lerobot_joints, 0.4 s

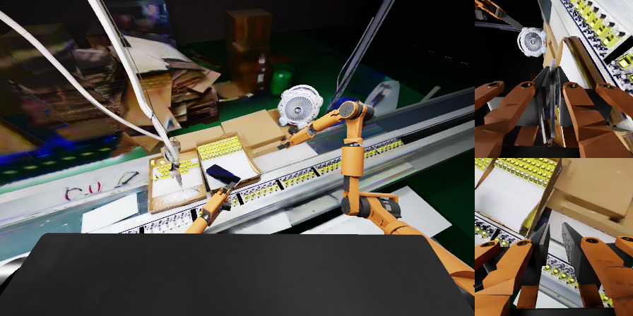R joints 142 -82 -90 -77 31 108 -40, 584 -220 339, 32 38 -87, 76 -65 0, 18. L joints -61 -93 152 -116 63 40 53, 390 19 288, 82 -44 -35, -31 16 -94, 7. Torso joints 22. Base. Camera 55 -2 921, 61 0 -79, 0 -100 1
{"right_j1.pos": 142.3, "right_j2.pos": -81.8, "right_j3.pos": -90.0, "right_j4.pos": -76.9, "right_j5.pos": 31.2, "right_j6.pos": 108.1, "right_j7.pos": -39.7, "right_grip.pos": 24, "left_j1.pos": -61.3, "left_j2.pos": -92.9, "left_j3.pos": 151.7, "left_j4.pos": -115.9, "left_j5.pos": 62.6, "left_j6.pos": 40.2, "left_j7.pos": 52.5, "left_grip.pos": 9, "t1.pos": 21.9, "forward.pos": 0.0, "left.pos": 0.0, "turn_left.pos": 0.0}

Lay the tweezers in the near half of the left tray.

{"right_j1.pos": 142.3, "right_j2.pos": -81.8, "right_j3.pos": -90.0, "right_j4.pos": -76.9, "right_j5.pos": 31.2, "right_j6.pos": 108.1, "right_j7.pos": -39.7, "right_grip.pos": 26, "left_j1.pos": -61.4, "left_j2.pos": -92.9, "left_j3.pos": 151.7, "left_j4.pos": -115.9, "left_j5.pos": 62.6, "left_j6.pos": 40.2, "left_j7.pos": 52.5, "left_grip.pos": 0, "t1.pos": 21.9, "forward.pos": 1.3, "left.pos": -0.3, "turn_left.pos": -0.2}
